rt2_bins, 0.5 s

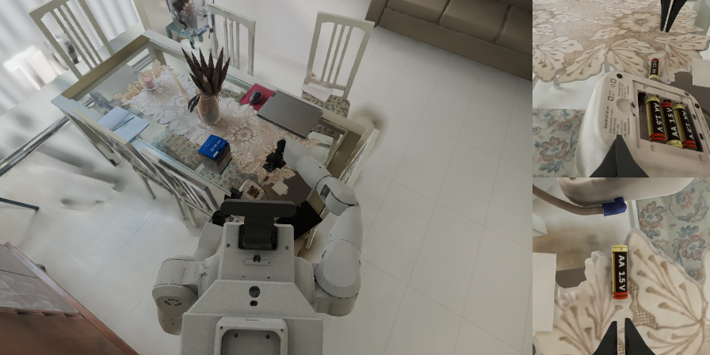R 665 -39 72, -23 31 -92, 62 78 11, 5. L 516 113 79, 84 -43 -34, -46 -89 0, 0. Camera -101 -11 1387, 48 0 -88, 3 -100 2

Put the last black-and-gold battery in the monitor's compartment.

0 127 129 120 128 128 128 242 128 128 128 128 128 128 255
